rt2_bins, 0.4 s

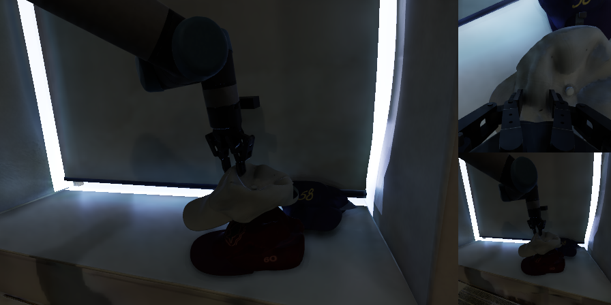R 516 -299 191, 18 -6 -98, -41 -91 -2, 34. Camera -32 -460 345, 94 29 -20, 28 -96 -6

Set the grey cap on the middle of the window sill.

0 129 140 128 128 128 128 255
